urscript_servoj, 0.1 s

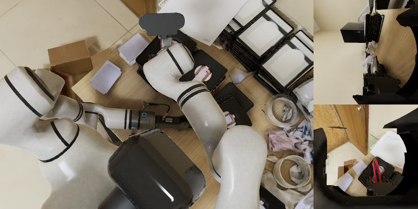R joints 112 128 -128 -32 -114 -56 211, 344 250 140, 31 35 -88, 75 -66 0, 48. L joints -4 -113 155 35 157 -65 -95, 304 54 53, 69 -72 -11, -7 8 -99, 9. Camera 40 -37 1011, 21 22 -95, 73 -69 0
servoj([1.9606, 2.2355, -2.2379, -0.5638, -1.9927, -0.9803, 3.6748]) # right
rq_move(58) # right
servoj([-0.0749, -1.9670, 2.6970, 0.6038, 2.7417, -1.1402, -1.6621]) # left
rq_move(220) # left

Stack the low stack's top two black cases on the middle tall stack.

servoj([1.9606, 2.2298, -2.2406, -0.5709, -1.9924, -0.9828, 3.6802]) # right
rq_move(52) # right
rq_move(255) # left
